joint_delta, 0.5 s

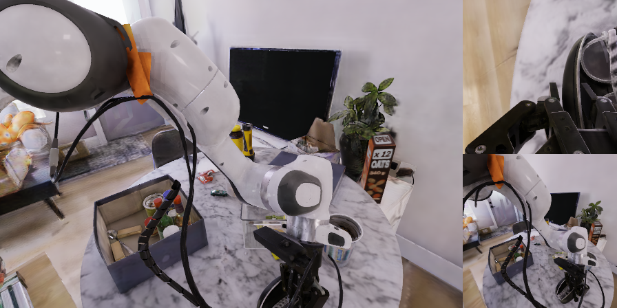R joints -15 48 -15 -97 -15 121 13, 446 -350 51, -53 -20 -83, 38 82 -44, 29. Camera 179 -436 601, 65 59 -48, 64 -76 -7

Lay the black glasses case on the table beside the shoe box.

R503492498499498496498499
